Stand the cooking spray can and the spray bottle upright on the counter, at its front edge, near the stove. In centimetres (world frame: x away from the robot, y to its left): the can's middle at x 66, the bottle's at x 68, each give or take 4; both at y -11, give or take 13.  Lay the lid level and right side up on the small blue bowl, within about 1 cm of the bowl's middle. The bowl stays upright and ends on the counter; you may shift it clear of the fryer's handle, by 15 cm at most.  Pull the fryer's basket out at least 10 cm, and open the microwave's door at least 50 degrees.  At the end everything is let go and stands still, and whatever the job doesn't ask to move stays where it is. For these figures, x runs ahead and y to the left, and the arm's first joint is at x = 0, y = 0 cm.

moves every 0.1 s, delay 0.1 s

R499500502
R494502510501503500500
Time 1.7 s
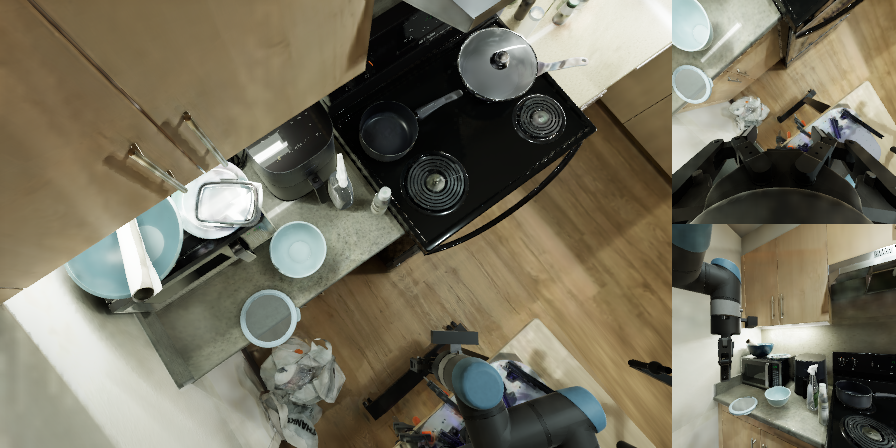C579 R559746215502600499600498496085

R488504521502506500500
R479508534504511500500
R469513547505515501500
R459519560507519501500
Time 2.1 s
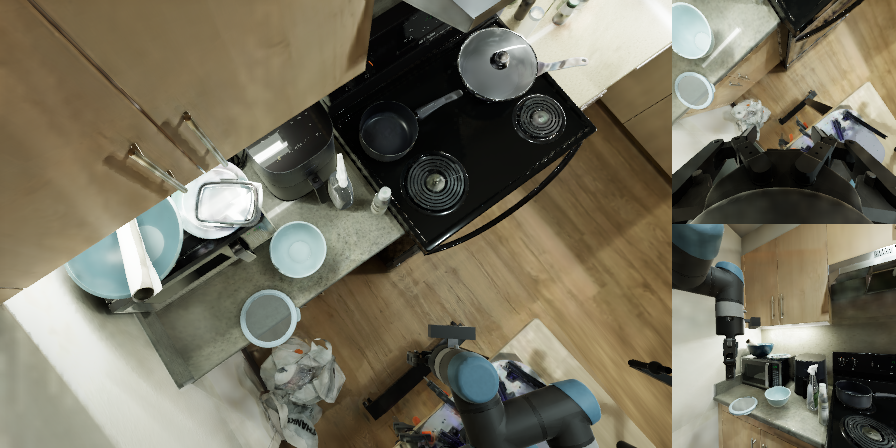C579 R554747223502600501599499488085

R448526570508523502500
R437534577509526503500
R427542581509529505500
R418552581510531506500
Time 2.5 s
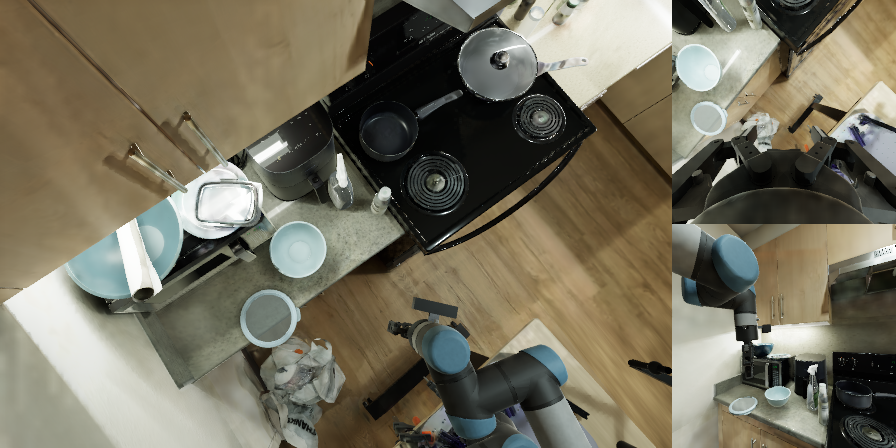C579 R543753238501600507596502470085

R410561579510533508500
R429551559507525506500
R425558554507526508500
R421565549507527509500
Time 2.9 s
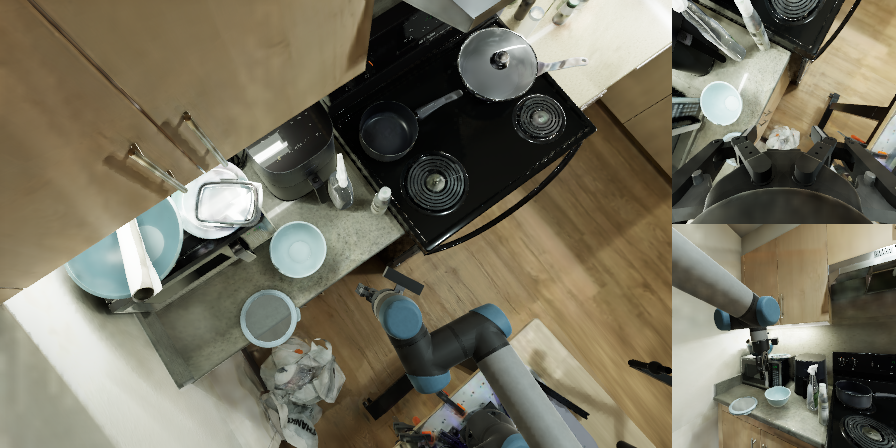C579 R524766256498599515585510448085

R414575546507529511500
R408584542507531512500
R429568529505524510500
R430571523505523510500
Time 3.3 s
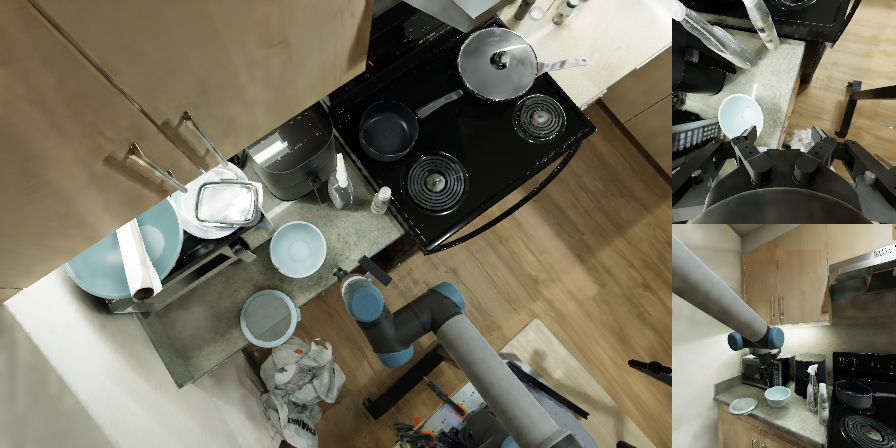C579 R504783268494597522569520431085

R433572516504522510500
R433575512504522511500
R436575507503521511500
R443570503503519511500
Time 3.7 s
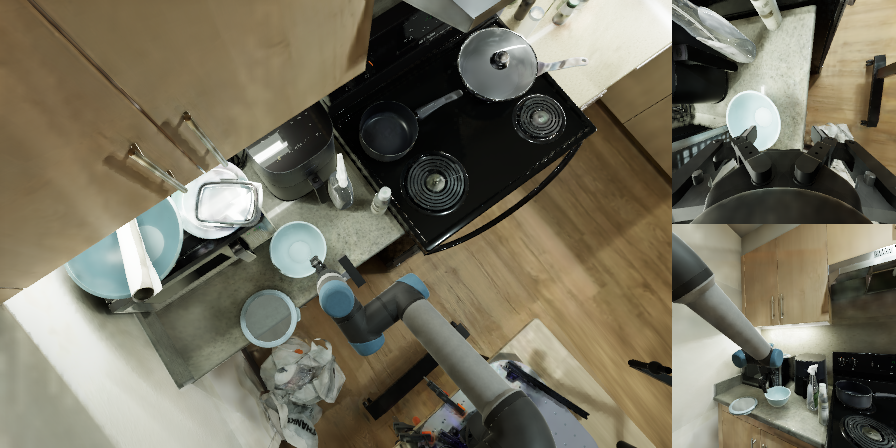C579 R488799272490596527554529420085

R454559500502516509500
R467545498501512507500
R479530498500508504500
R488518498500504502500
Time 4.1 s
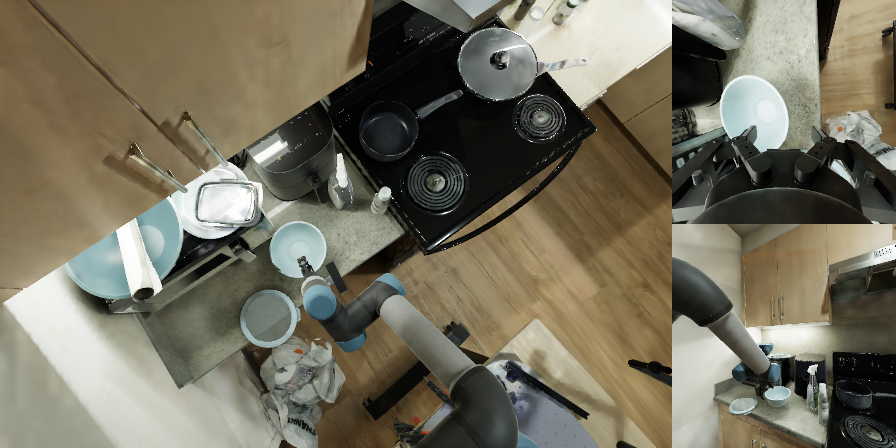C579 R478812272486594531541534415085

R494510498
R497506498
R499504499
R500503499
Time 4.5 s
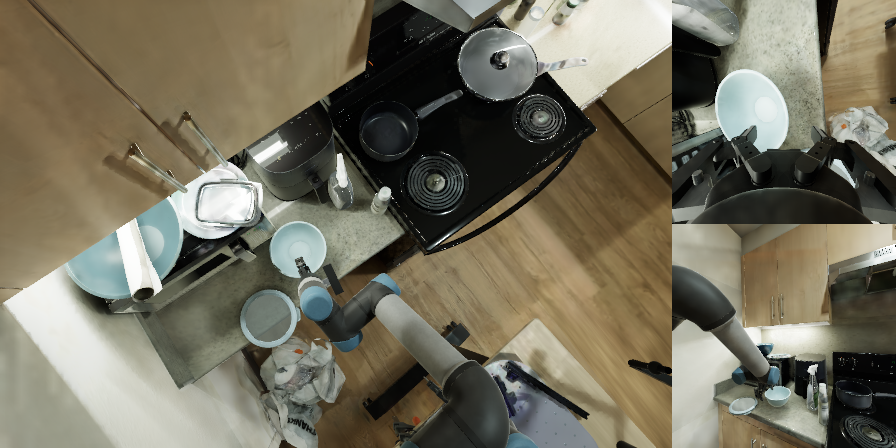C579 R476814272486594531539534414085

R500502499
hold
hold
hold
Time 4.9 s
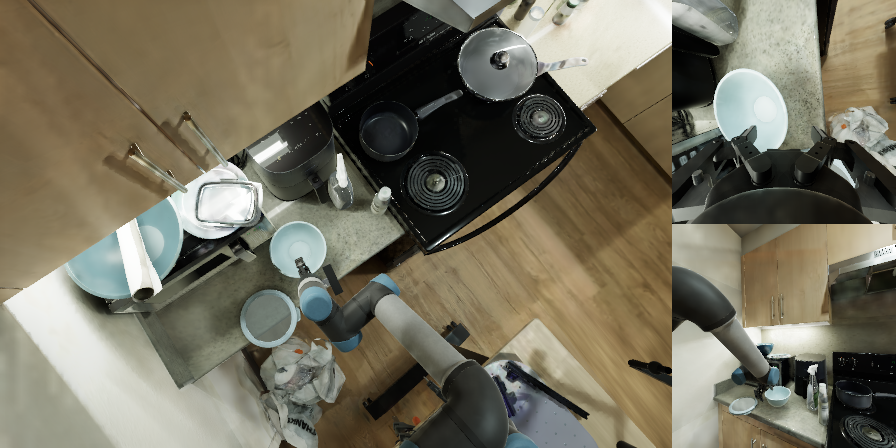C579 R476815272486594531539534414085

hold
R505500500500500500460
R509499500500500500460
R508503502500500500460
R506506503
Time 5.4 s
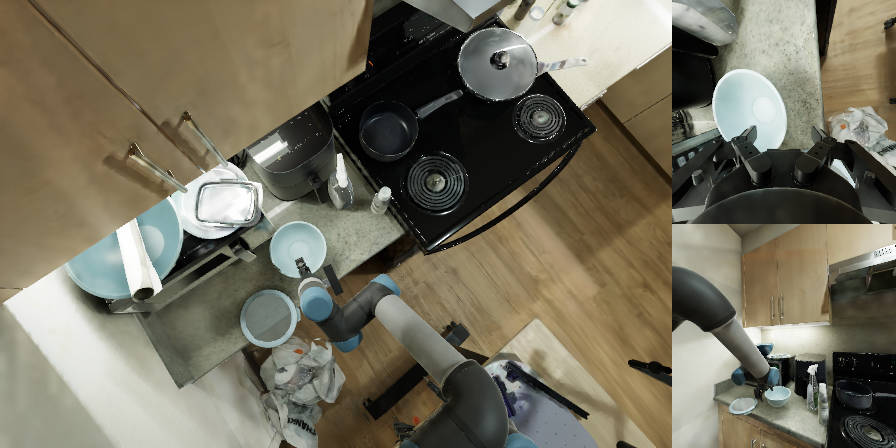C579 R477815272487594531539533414076

R503508505500500501466
R501510505500500501480
R500511505500500500495
R500511504
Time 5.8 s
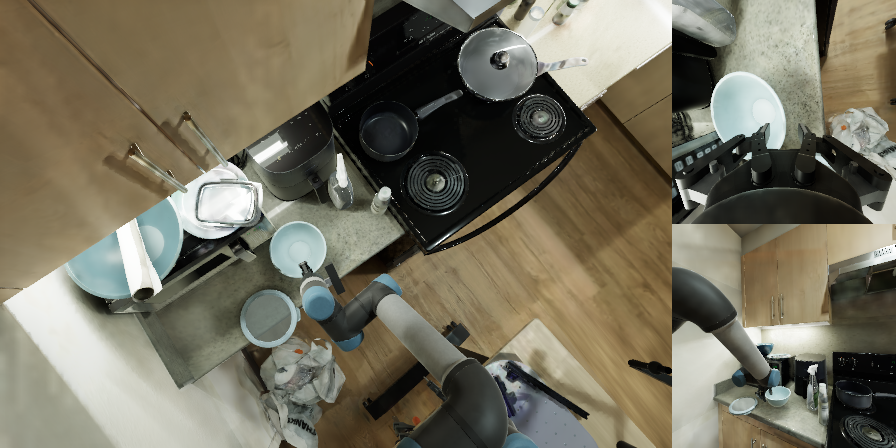C579 R478817273486594531539534414043

R499510504
R499509504
R499508504
R499507504
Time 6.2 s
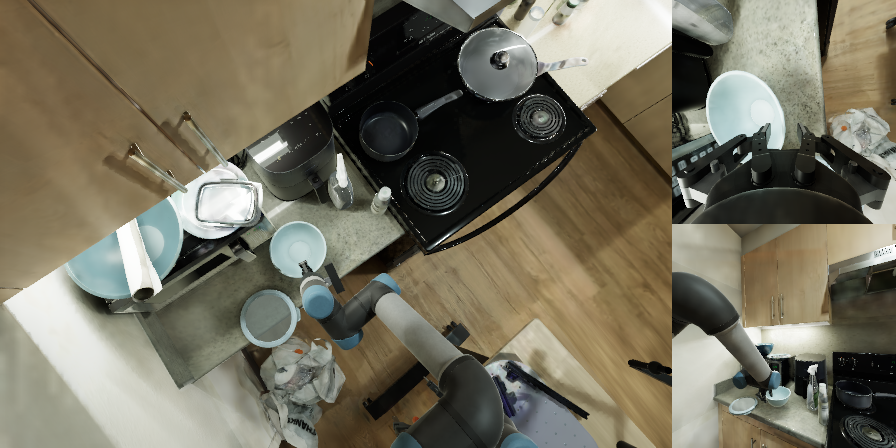C579 R478820273487594531539534414043

R500506504
R500506504
R500505504
R500505504
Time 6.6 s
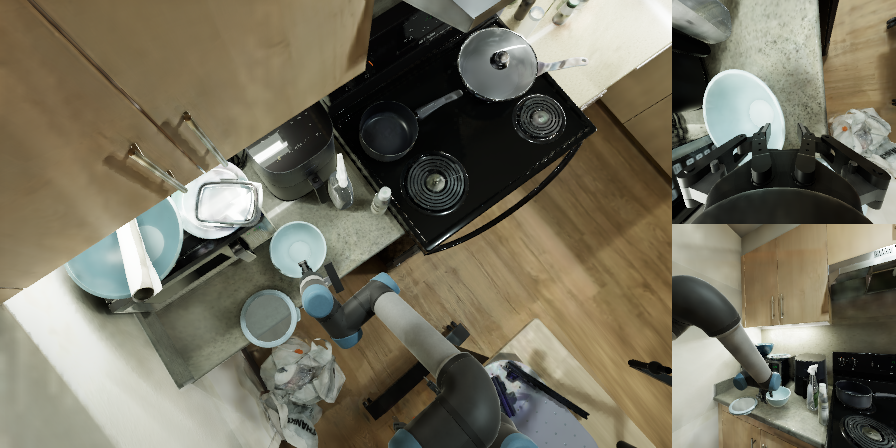C579 R477821274487594531539534414043

R500504503
R500504503
R500503503
R500503503
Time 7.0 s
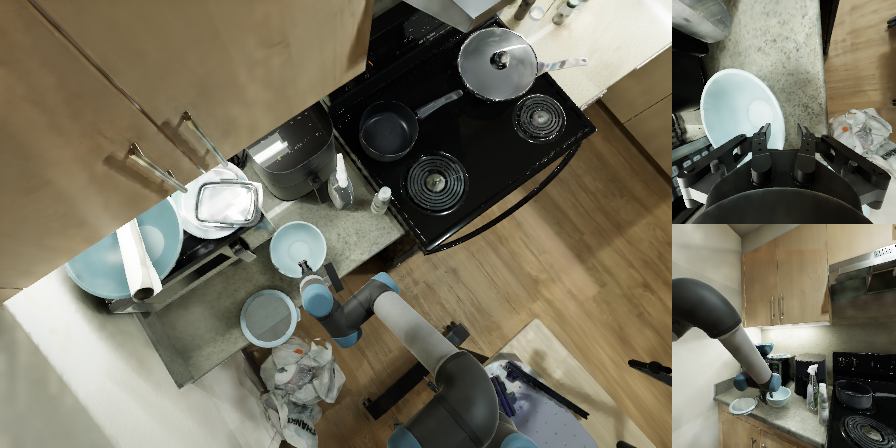C579 R477822274487594531539534414043

R500503503
R500503503
R500503503
R500503503
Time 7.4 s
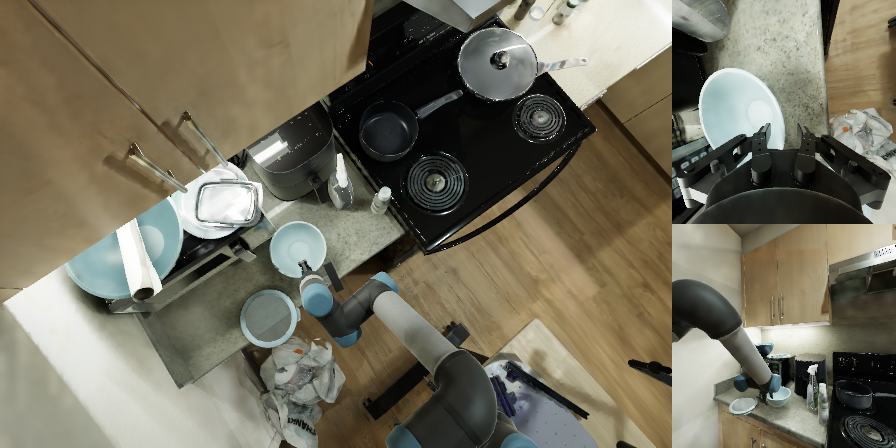C579 R477823274487594531539534414043

R500503504
R500503504
R500503503
R501502503500500501460
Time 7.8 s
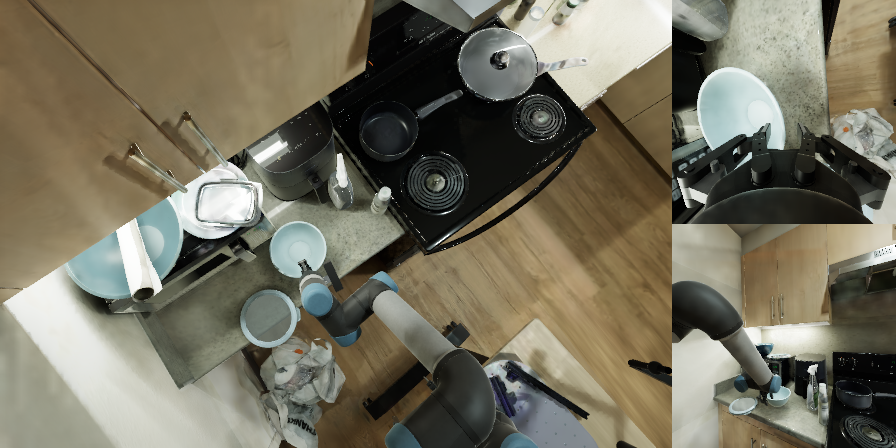C579 R477824275487594531539534414043

R501501502500500501460
R501500502500500501460
hold
R501500501500500500466
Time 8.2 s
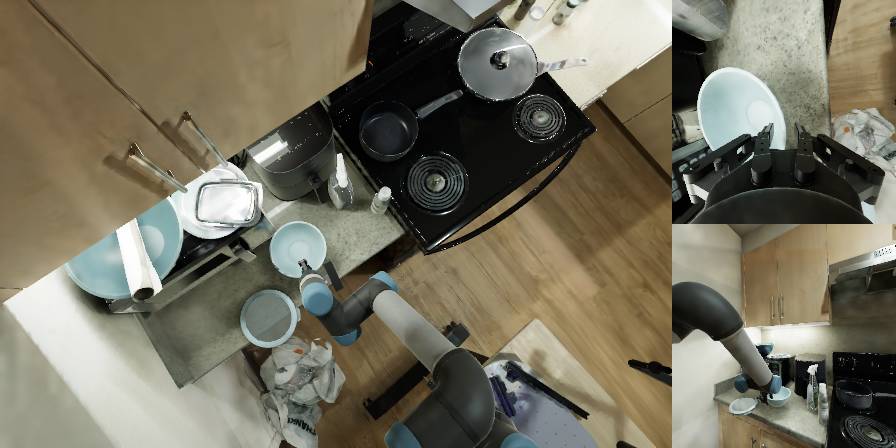C579 R477824275486594531539534415020

R501500501500500500481
R501500500500500500494
R501500500500500500494
R500500500500500500494
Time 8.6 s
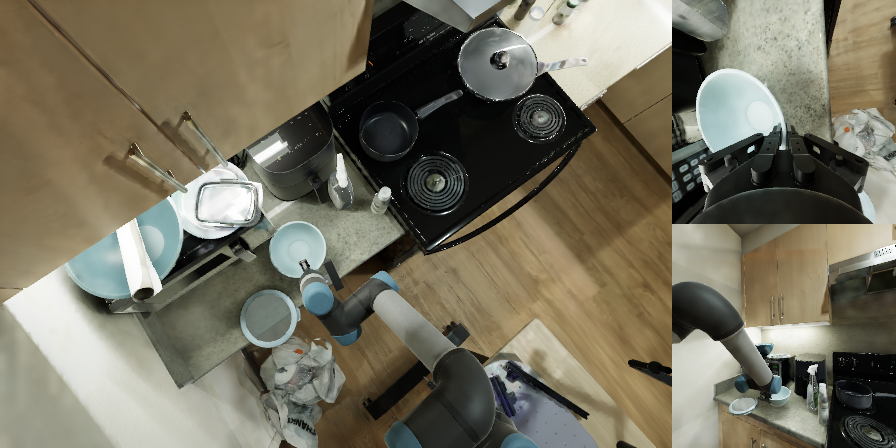C579 R477824275486594531539534414006

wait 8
R501500497
R502499494
R503499492
R503499491
R504498490
R503498491
R503498491
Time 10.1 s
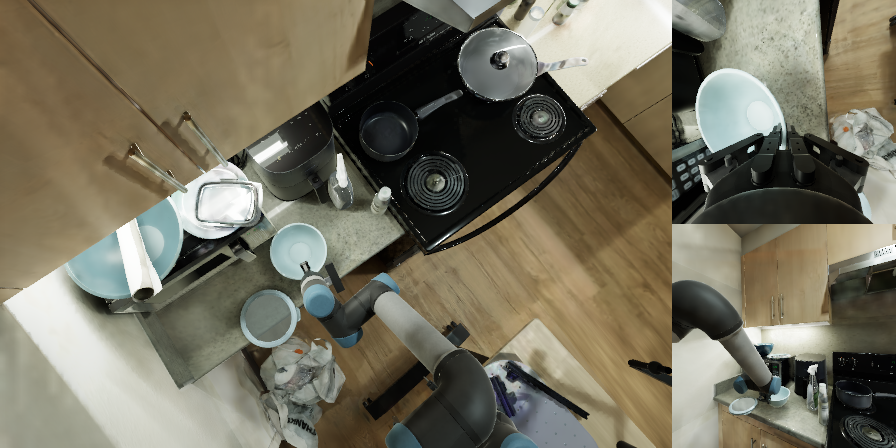C579 R478824273486594531539534414006

R503498492
R503498493
R503498493
R503498494
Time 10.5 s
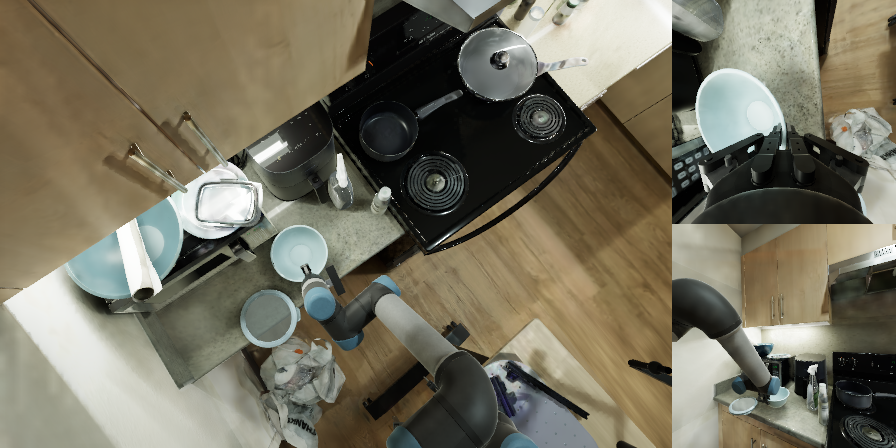C579 R478824272486594531539534414006

R502498494
R502498495
R502499495
R502499495
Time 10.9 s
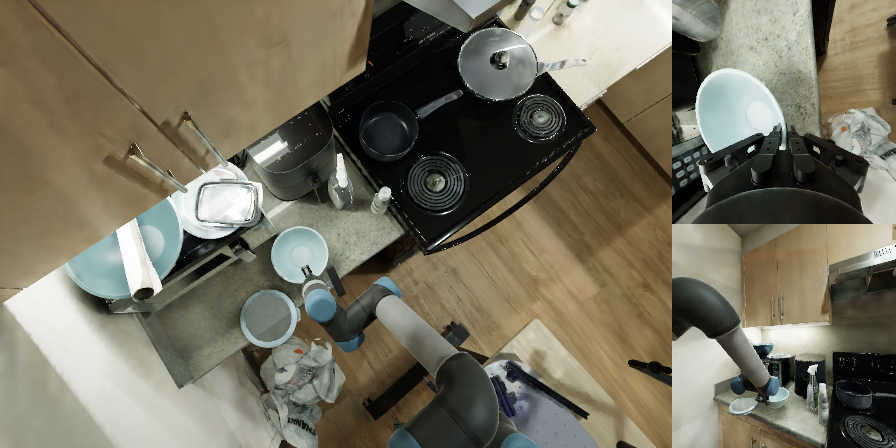C579 R479824271486594531539534414006

R502499495
R502499495
R502499494
R502499494
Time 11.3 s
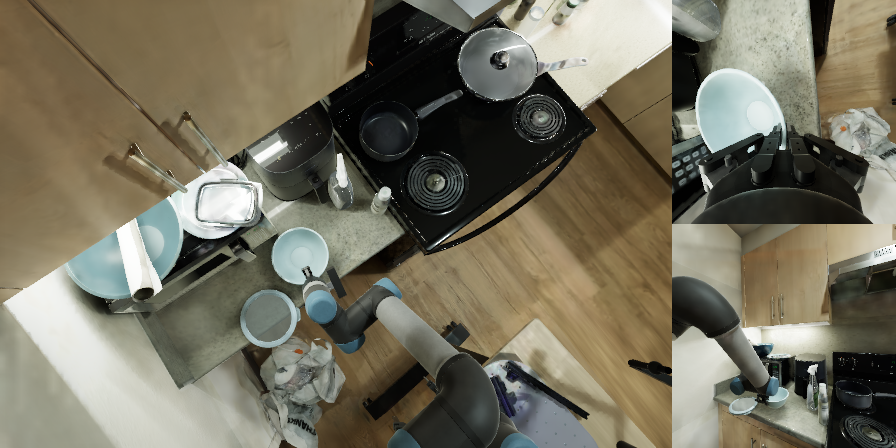C579 R479825270486594531539534414006

R503499494
R503499494
R502499496
R502499497
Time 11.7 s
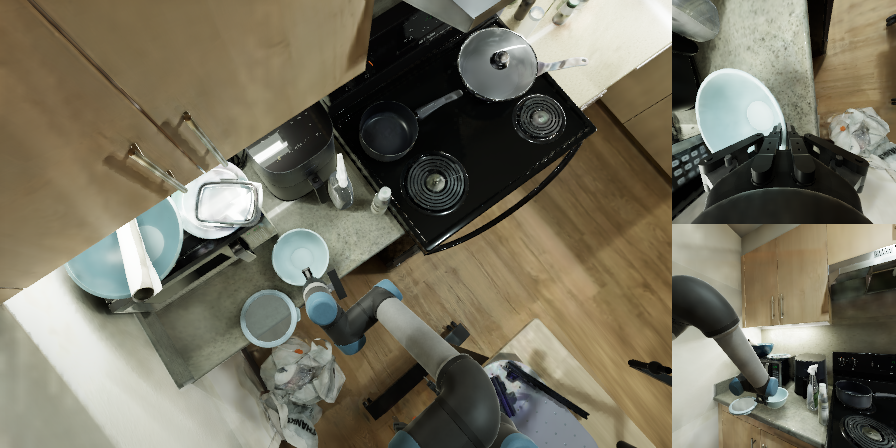C579 R479825269486594531539534415006

R501499497
R501499498
R501499498
hold
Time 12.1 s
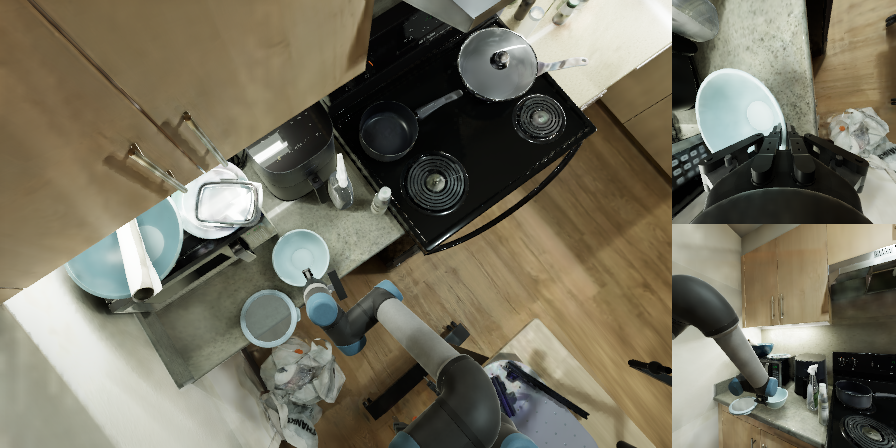C579 R480825268486594531539534414006

hold
hold
hold
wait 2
R500500501500500500537
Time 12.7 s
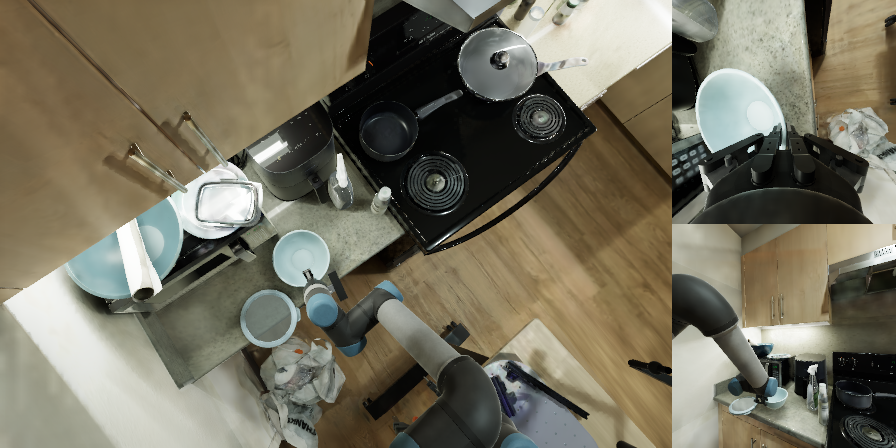C579 R480824268486594531539534414006

R500500501500500500537
R499500501500500500537
R499500501500500500537
R500500501500500500529
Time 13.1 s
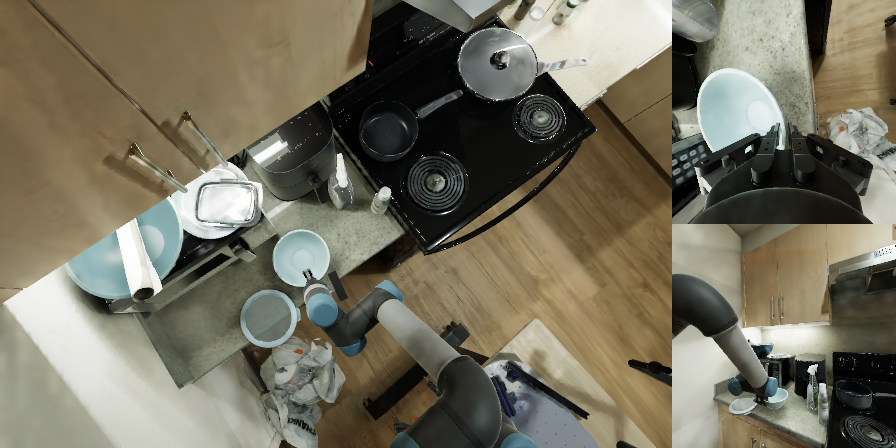C579 R480824268486594531539534414028

R500500500500500500515
hold
hold
hold
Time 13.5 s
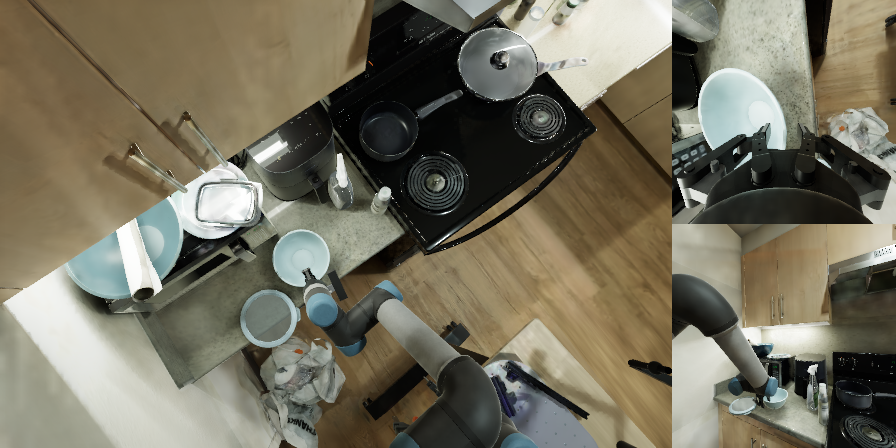C579 R480824268486594531539534414043

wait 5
R502492495
R504483491
R511468478507499504500
R516454466514499508500
R521446454521498512500
R525441446525497515500
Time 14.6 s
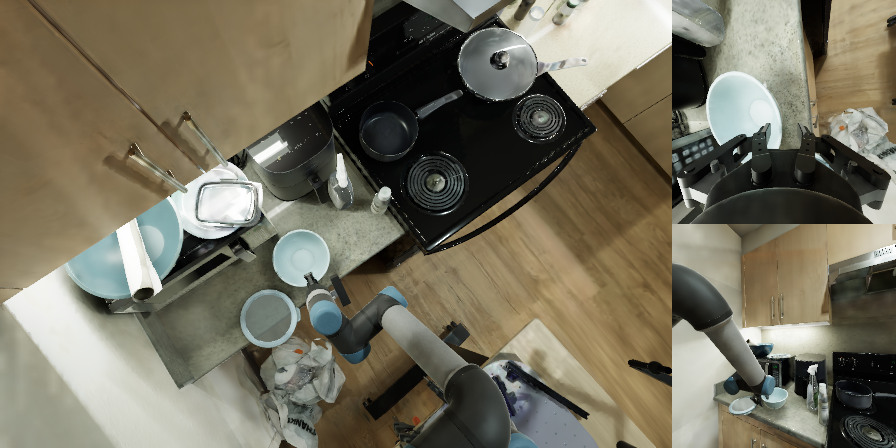C579 R482817263483591537538541417043

R528441440528497516500
R522454452522497513500
R524455450522497513500
R525456447523497513500
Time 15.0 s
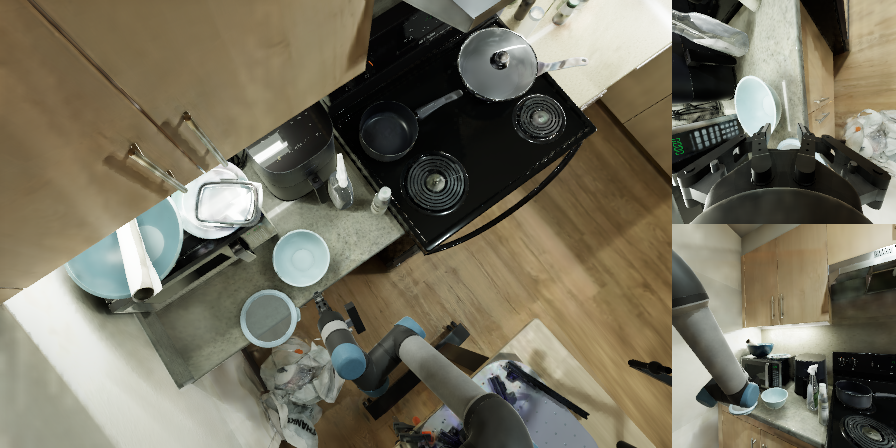C579 R488804250471579554534561429043

R527453442525497514500
R522462453520497512500
R516473466514498508500
R510483480508499505500
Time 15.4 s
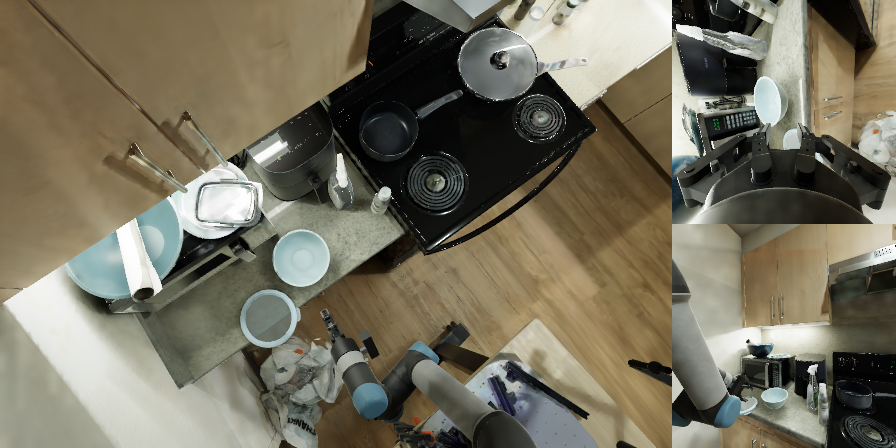C579 R494795238463565567529576442043

R505491490504499503500
R502495495
R500497498
hold
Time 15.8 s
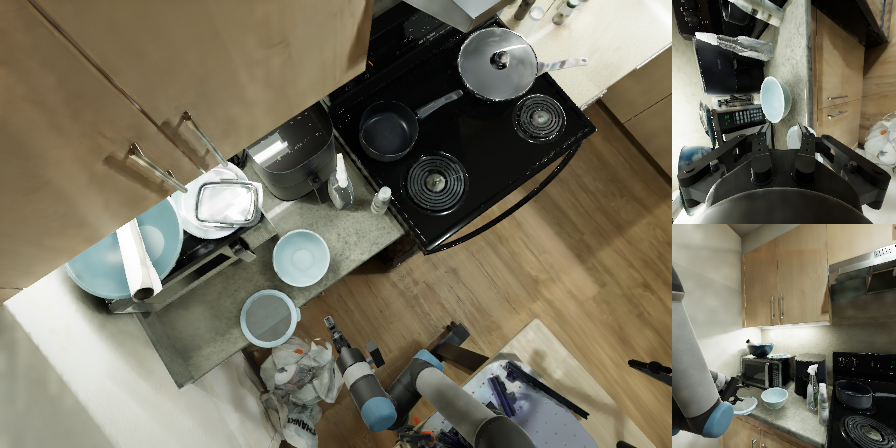C579 R495792235461561569527579445043

hold
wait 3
R496501501501500500500
R487503503504499500500
R474505504508498501500
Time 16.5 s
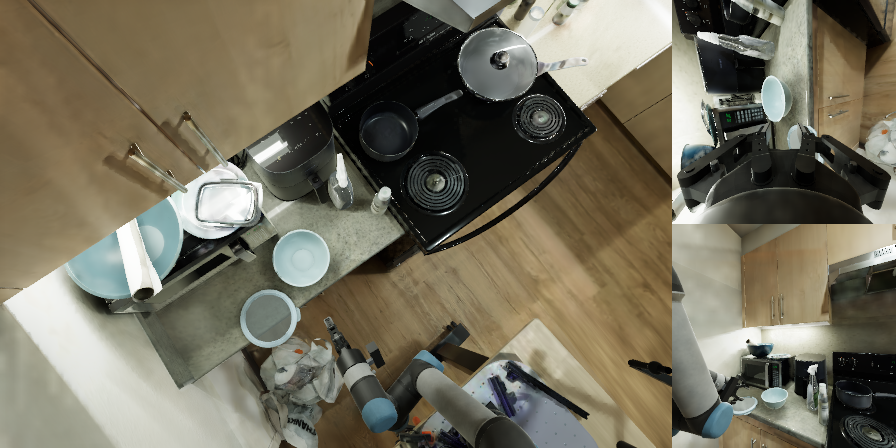C579 R494792235460561569527580446043

R459510503513497503500
R444517500517496505500
R434526493521495507500
R429537482524495509500
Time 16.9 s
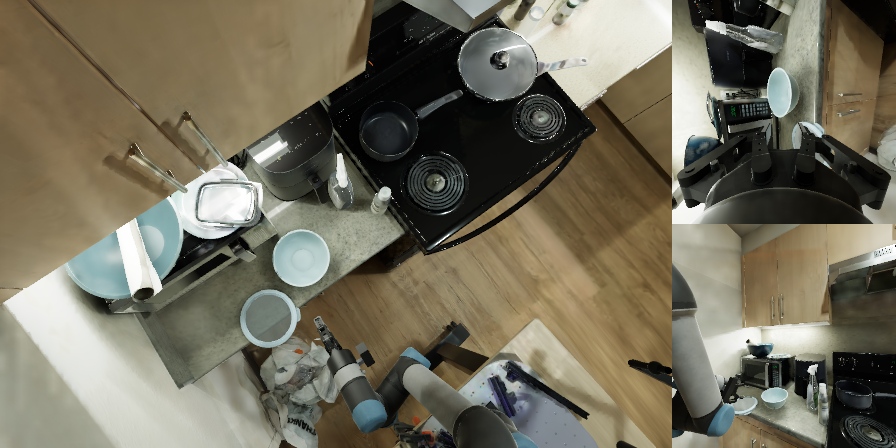C579 R484794236456551574527586456043

R431549469526495511500
R438560455526496512500
R452571442525497514500
R468579432522498515500
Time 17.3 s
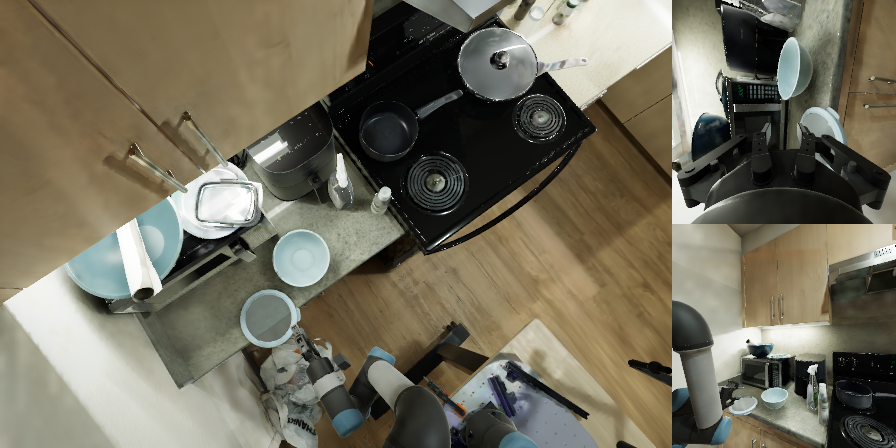C579 R466805229449530581520595477043

R486584427520499516500
R502584427517499515500
R514579432513500514500
R521569442510500512500
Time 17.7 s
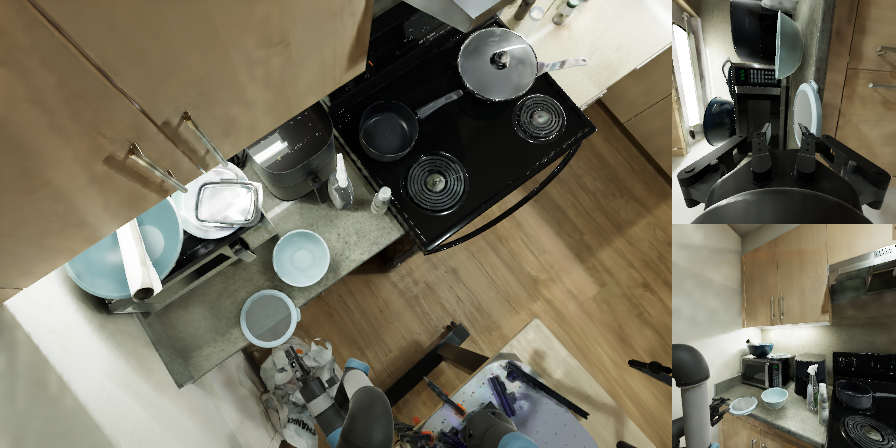C579 R462824212446510583508599493043

R521553457507500509500
R517536472504500506500
R511522484502500503500
R507513492
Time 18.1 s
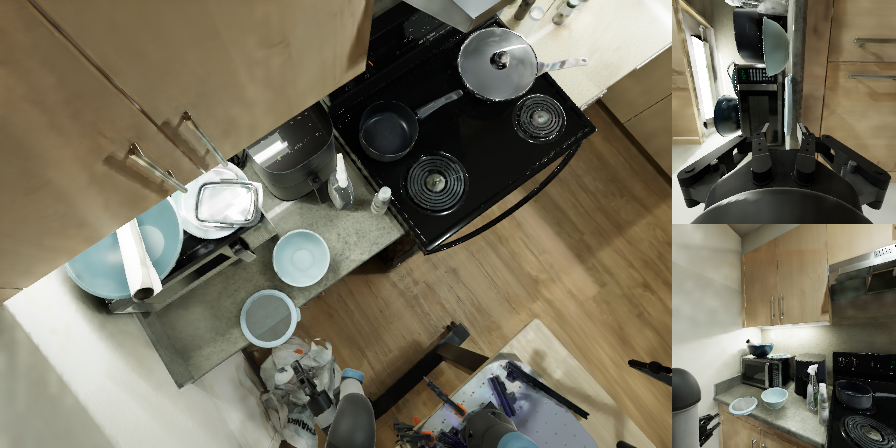C579 R466835202445501583500600499043

R505508496
R503506498
R503505499
R502504500
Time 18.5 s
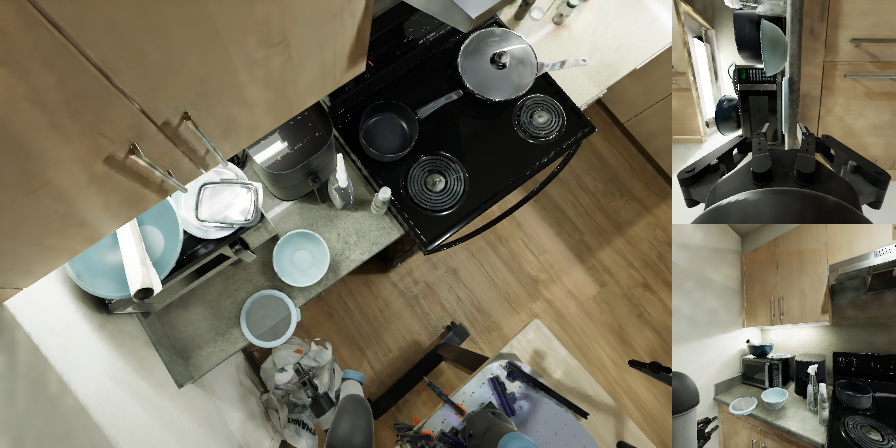C579 R466836201445500583500600499043

R502503500
R501501501
hold
hold
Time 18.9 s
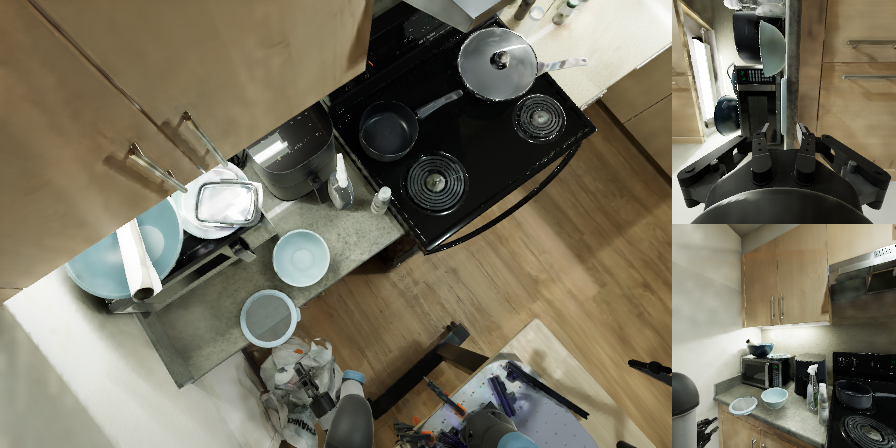C579 R467837201445501584500600499043

hold
R497499506
R493499511
R490499515
R488499519
R487499520
R487499520
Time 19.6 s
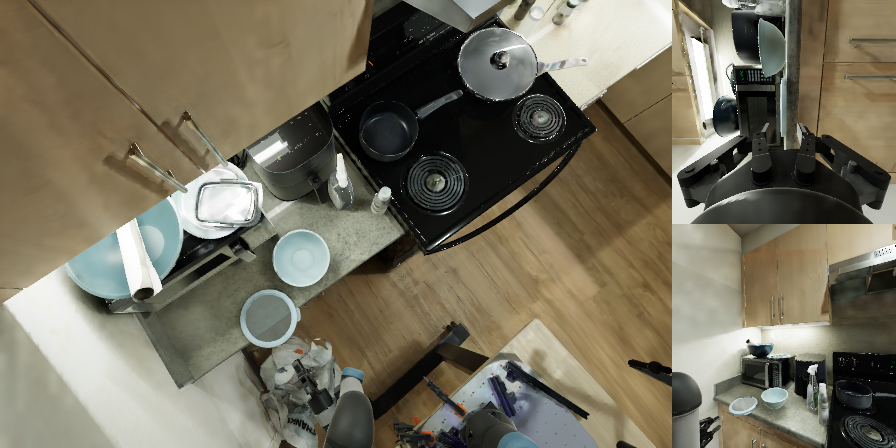C579 R465837205445501584500600499043

R487499520
R488499519
R488499518
R489499517
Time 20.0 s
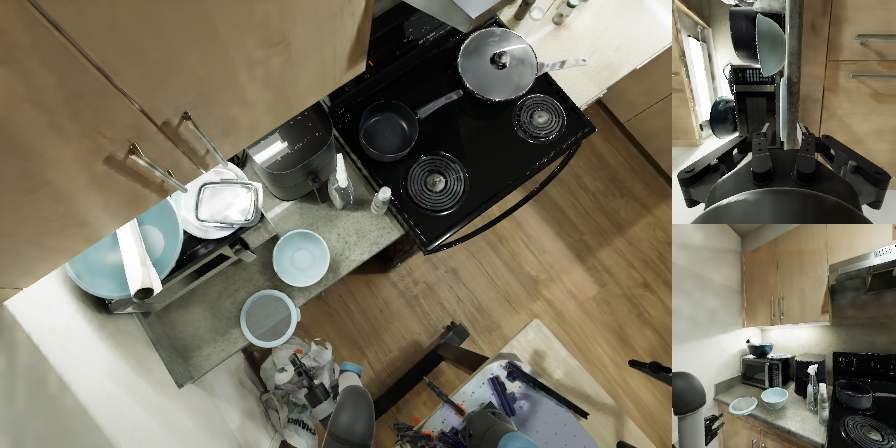C579 R462837209445501584500600499043

R490499516
R490499515
R491499513
R492499512
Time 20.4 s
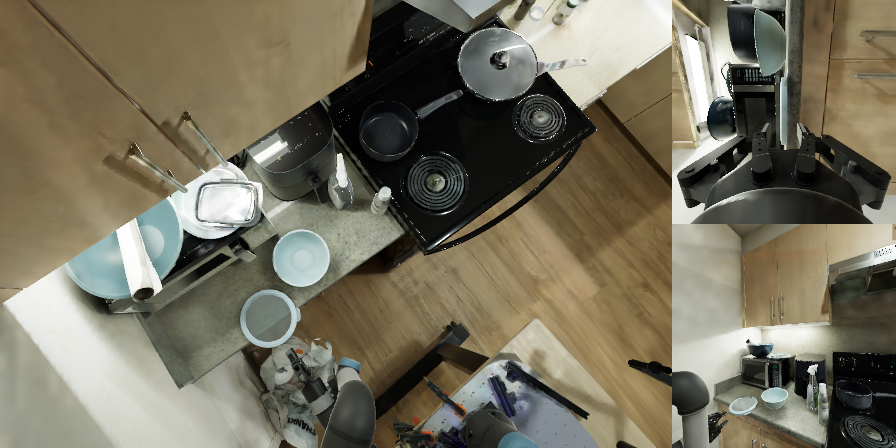C579 R460837213445501584500600499043

R493499511
R494500509
R494500508
R494500507
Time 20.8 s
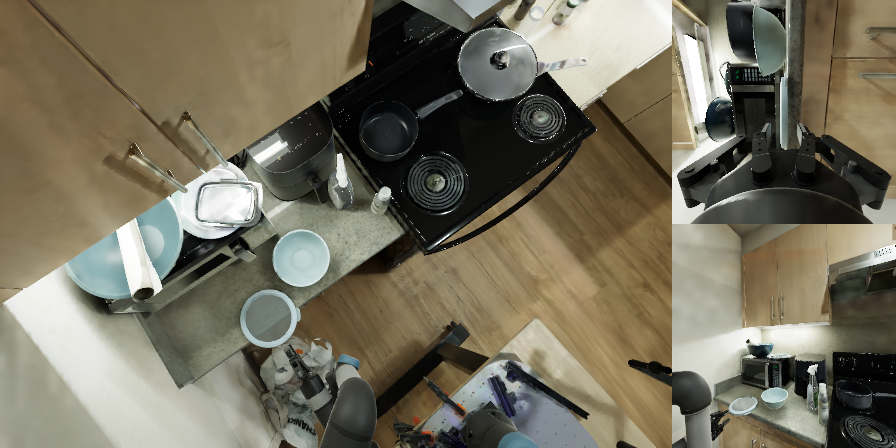C579 R458837215445501584500600499043

R495500507
R495500506
R496500506
R496500505
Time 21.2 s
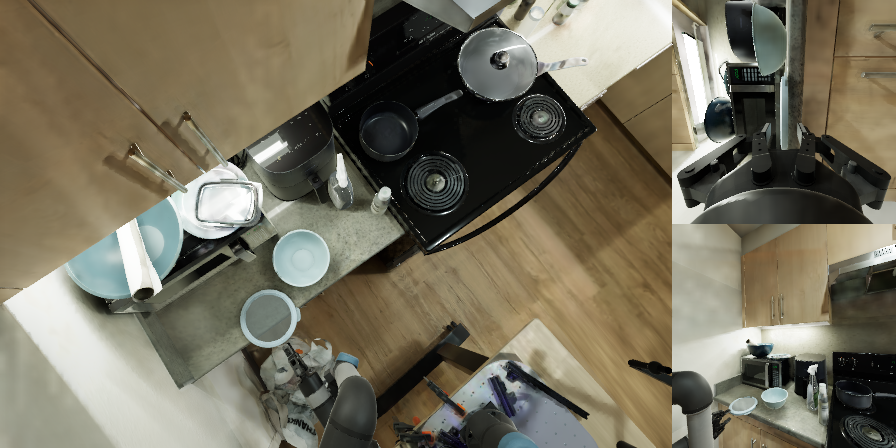C579 R458837217445501584500600499043

R496500505
R496501505
R496501505
R497501504
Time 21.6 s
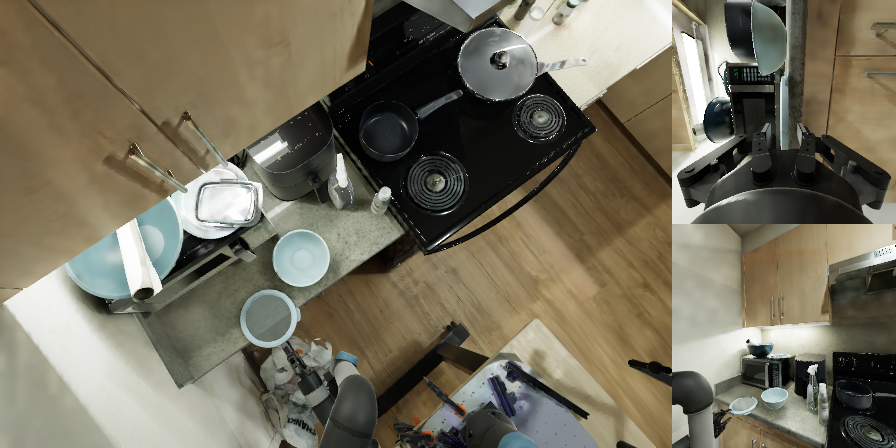C579 R457837218445501584500600499043

R497501504
R497500504
R497500503
R497500504
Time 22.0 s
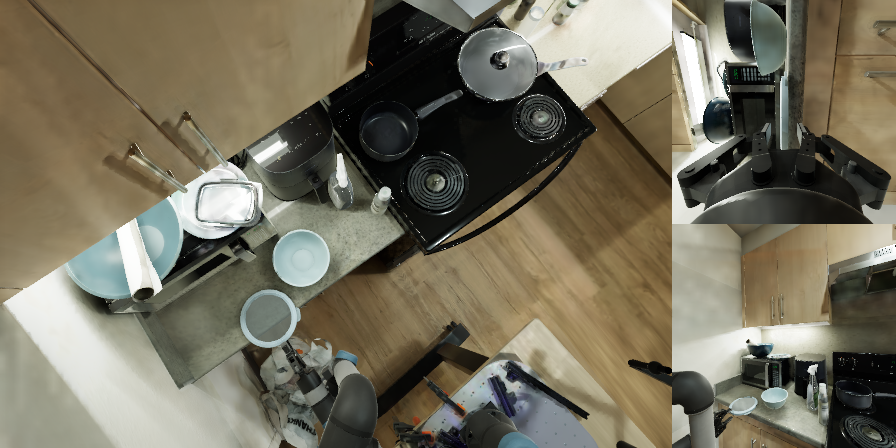C579 R456837219445501584500600499043

R497500504
R497500504
R497500504
R497500503
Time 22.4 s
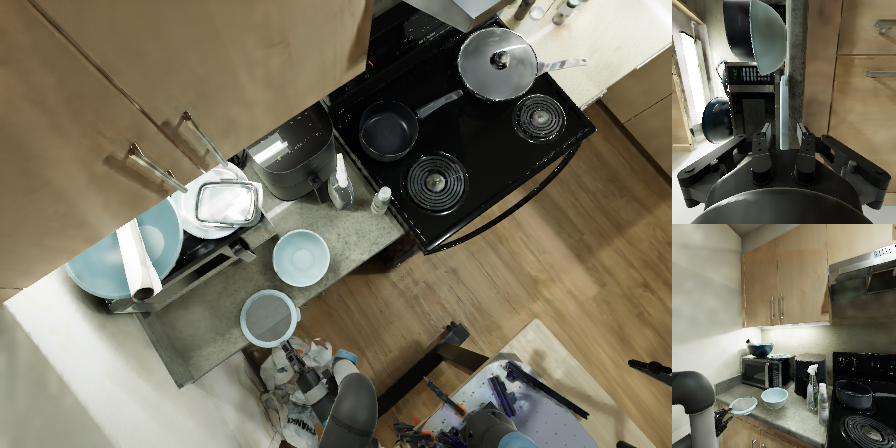C579 R456837220445501584500600499043

R498501502
R498501501
hold
hold
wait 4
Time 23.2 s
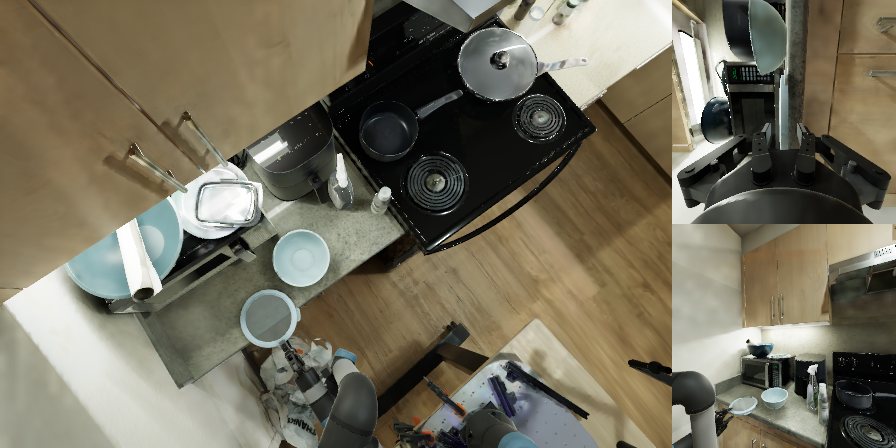C579 R455837220445501584500600499043

R501500500500500500460
R501500500500500500460
R501499500500500500460
hold
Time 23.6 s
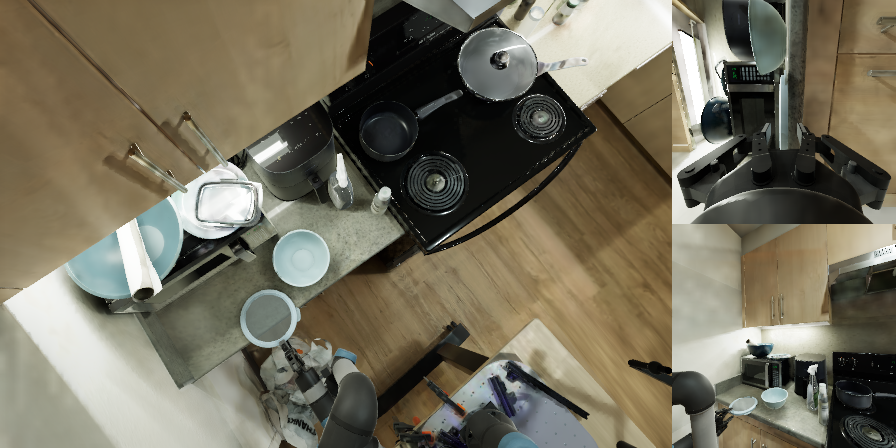C579 R455837220445501583500600499027

R501499500500500500466
R500499500500500500481
R500499500500500500488
R500499500500500500488
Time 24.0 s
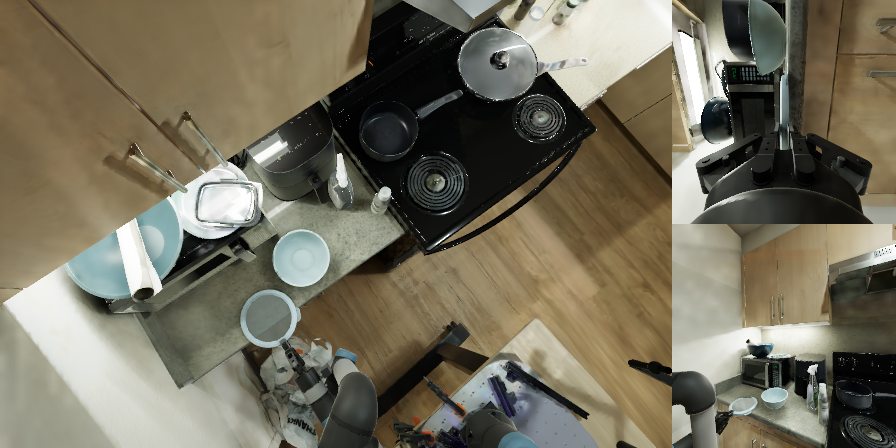C579 R456837220445501583500600499012

R500499500500500500488
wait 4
R499487500
R499474500
R499451501
R499431501
R499416501
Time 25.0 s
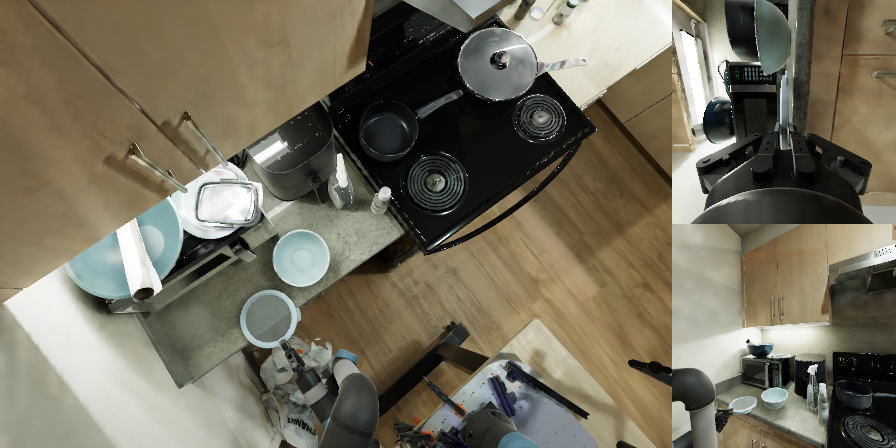C579 R456830220445501583501600499012

R499407500
R499426500
R500428507
R501430515
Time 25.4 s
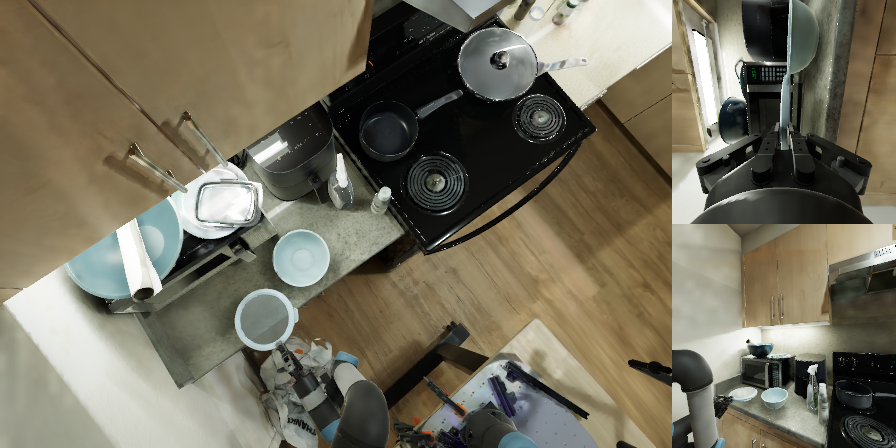C579 R455811220445501583501600499011

R500446514
R500461512
R500476507
R500486504
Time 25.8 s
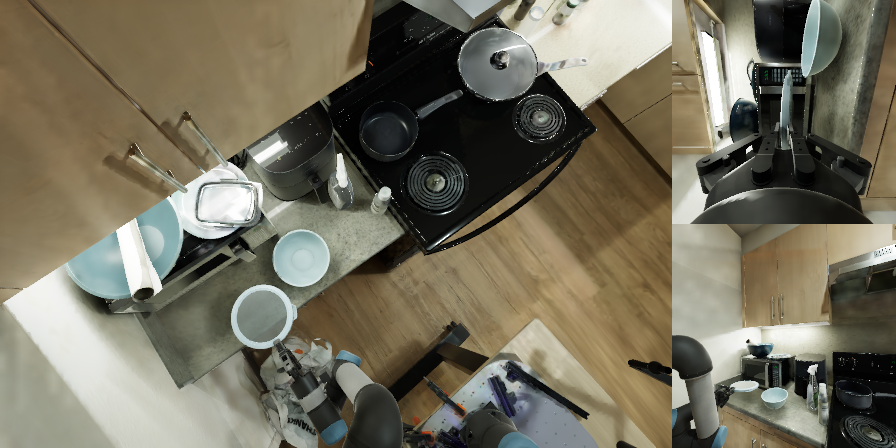C579 R456799223445501583501600499011

R499492502
R499495501
R499496501
R499498500
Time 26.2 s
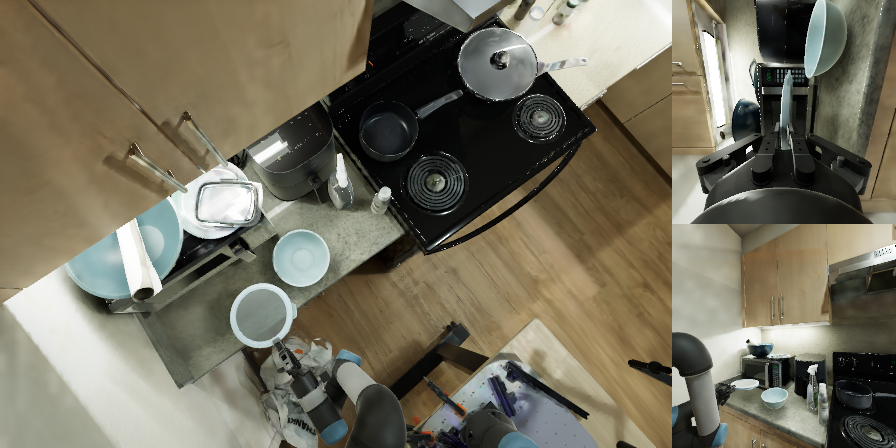C579 R456798224445501583500600499011

hold
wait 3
R504503511
R516508540
R534515577
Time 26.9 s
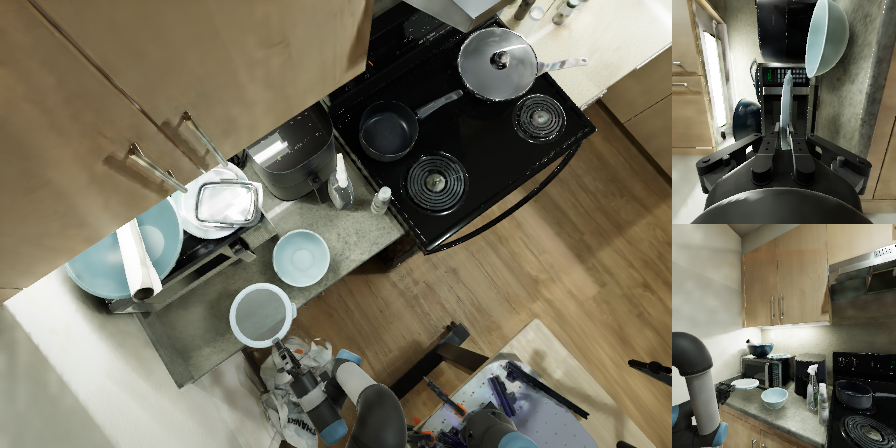C579 R457797227445501583500600499011

R556522610
R551520595
R565523602
R570522594
